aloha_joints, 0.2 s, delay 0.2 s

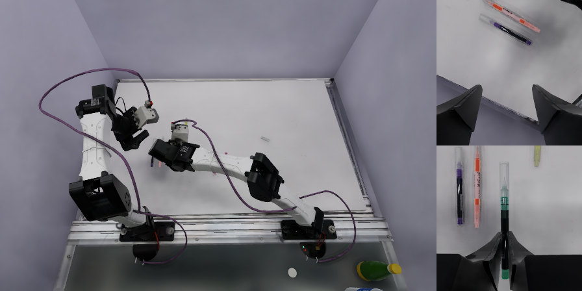R joints 69 140 126 -45 35 61, 274 213 82, 68 20 -71, 6 -97 -22, 9. L joints 13 85 87 -78 21 74, 293 345 204, 30 -30 -90, -87 -47 -13, 66. Camera -167 45 951, 49 -1 -87, -1 -100 0
[0.230, 1.478, 1.510, -1.353, 0.374, 1.291, 0.77, 1.201, 2.435, 2.207, -0.782, 0.606, 1.056, 0.10]

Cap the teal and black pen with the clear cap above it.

[0.256, 1.515, 1.544, -1.405, 0.418, 1.287, 0.78, 1.229, 2.579, 2.333, -0.876, 0.689, 1.118, 0.00]
